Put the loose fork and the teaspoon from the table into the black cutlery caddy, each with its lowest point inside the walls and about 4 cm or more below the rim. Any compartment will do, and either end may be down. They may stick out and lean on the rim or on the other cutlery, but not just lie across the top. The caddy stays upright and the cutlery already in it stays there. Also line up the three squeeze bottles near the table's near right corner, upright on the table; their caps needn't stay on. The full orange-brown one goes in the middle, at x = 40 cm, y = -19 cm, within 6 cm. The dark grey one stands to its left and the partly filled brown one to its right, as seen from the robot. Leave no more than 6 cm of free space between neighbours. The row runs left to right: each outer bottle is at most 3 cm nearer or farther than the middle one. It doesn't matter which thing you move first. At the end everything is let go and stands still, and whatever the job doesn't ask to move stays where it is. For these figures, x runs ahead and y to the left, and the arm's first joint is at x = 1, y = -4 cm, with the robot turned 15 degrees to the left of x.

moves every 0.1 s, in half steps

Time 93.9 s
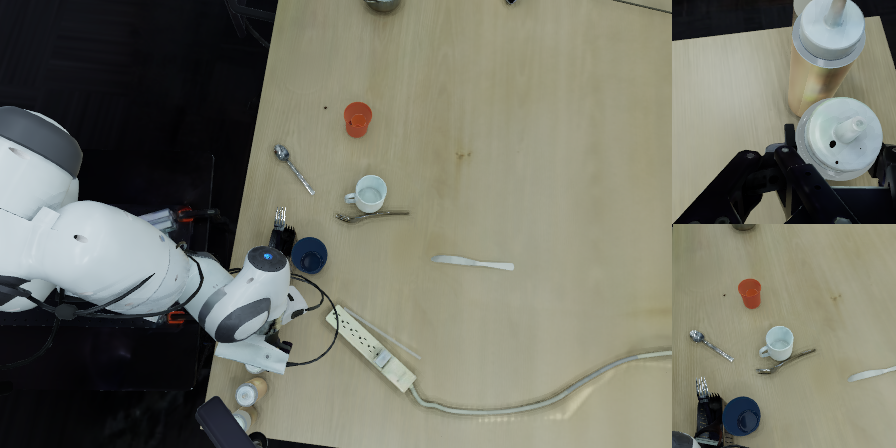C576 R454762237483581444404499527048e409608285

hold
hold
R497500500501502498539
R499500502501502498539
R499500502500500500539
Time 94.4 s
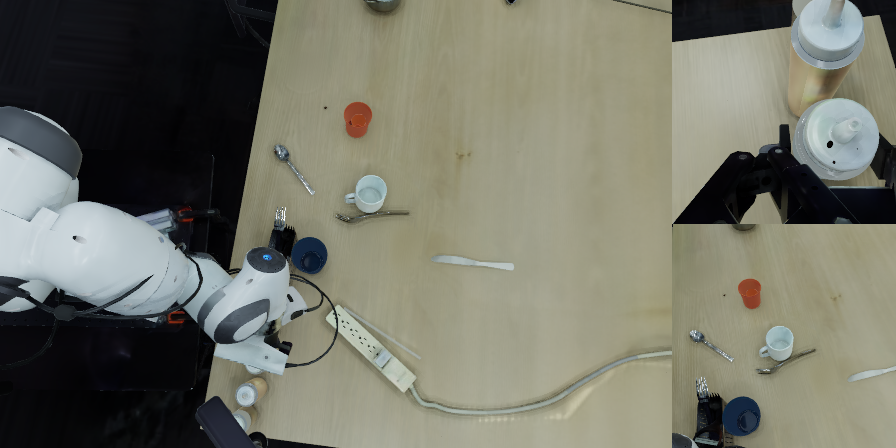C576 R454762237484581444404500528060e409608285

R499500502500500500531
R499500502500500500522
R500500500500500500513
hold
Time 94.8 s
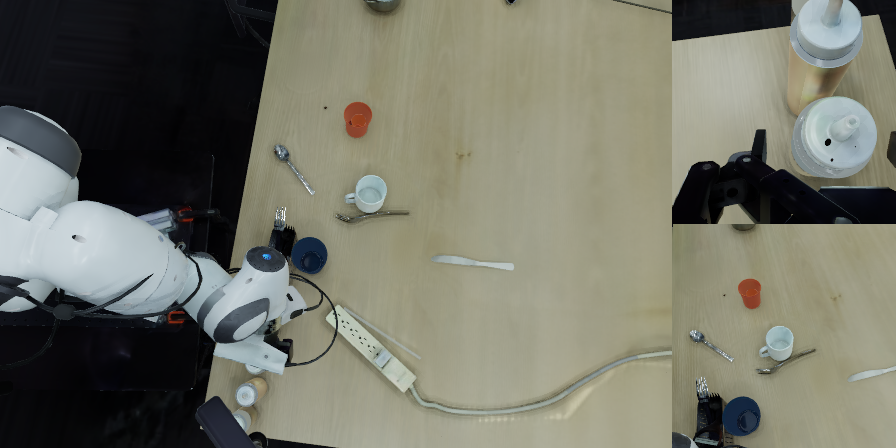C576 R454762237484581444404500527087e409608285

hold
hold
R503480515500502500500
R506458532
R504444551501506498460
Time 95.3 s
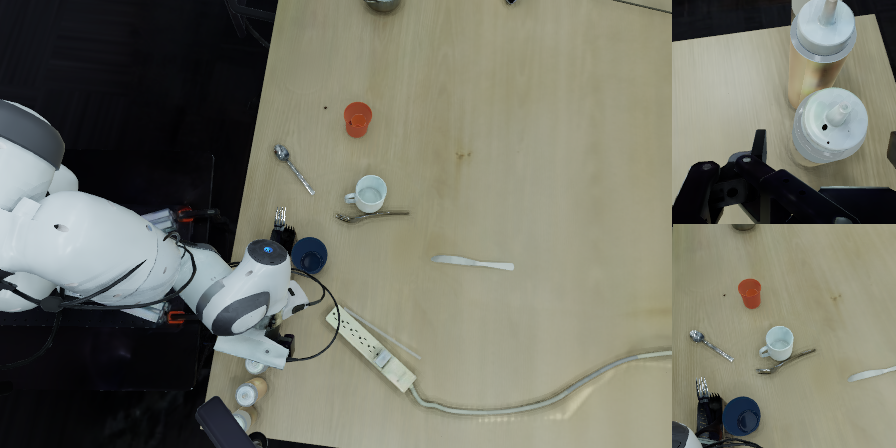C576 R455756241484582445404500529085e404606287

R497448556501510496460
R490460558503516492460
R488464561502520491469
R479472567503526490480
